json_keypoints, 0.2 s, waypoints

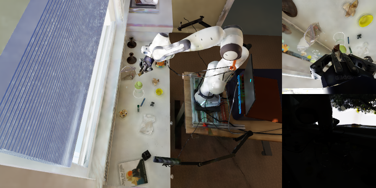R 531 -74 210, 41 30 -86, -70 70 -9, 20. Camera 473 728 1394, 4 -46 -89, -100 -7 0
{"arm": {"points": [481.7, -110.0, 313.2, 545.2, -88.1, 211.7, 516.8, -59.6, 208.1]}}

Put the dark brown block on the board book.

{"arm": {"points": [477.4, -64.1, 342.7, 533.1, -35.5, 239.9, 519.1, -21.3, 238.1]}}
